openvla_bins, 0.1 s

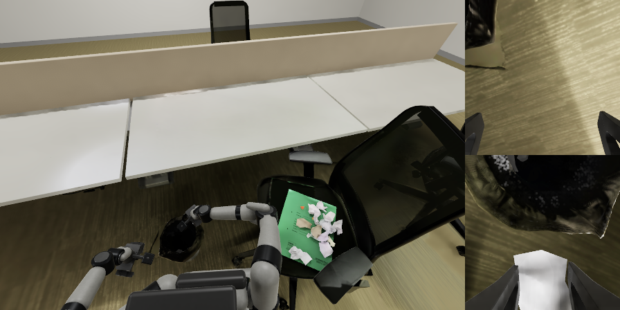R -210 369 1137, -18 58 80, -71 -63 30, 37. L -441 492 919, 1 68 73, -11 73 -68, 89. Camera 1466, 0 -68 -73

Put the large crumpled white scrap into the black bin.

118 133 133 130 127 130 0 128 128 128 128 128 128 252
